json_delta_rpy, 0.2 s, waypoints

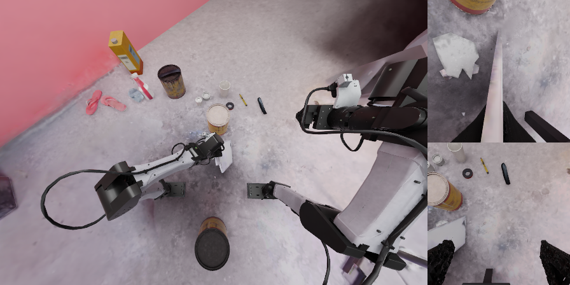R 270 -323 541, 54 -1 -84, 0 -100 1, 94. L 217 -7 236, 27 -37 -89, 5 -91 40, 10. Camera 64 0 907, 29 2 -96, 2 -100 -2

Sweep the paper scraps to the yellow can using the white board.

{"right": {"position": {"x": 0.2, "y": 0.7, "z": 0.0}, "rotation": {"roll": 0.1, "pitch": 0.2, "yaw": -0.7}}, "left": {"position": {"x": -8.7, "y": 34.5, "z": -1.9}, "rotation": {"roll": 3.5, "pitch": 1.1, "yaw": 1.0}, "grip": 0.00}}
